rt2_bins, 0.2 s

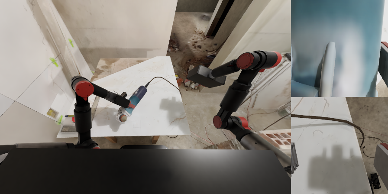R 521 -280 202, 49 13 -86, -23 -94 -27, 60. L 413 94 118, 15 -55 -83, -55 -74 39, 64. Base. Head 0 56. Camera 110 -2 643, 57 0 -82, 1 -100 1

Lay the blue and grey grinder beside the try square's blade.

0 128 128 128 128 128 128 37 130 144 112 109 144 153 169 128 128 128 128 128
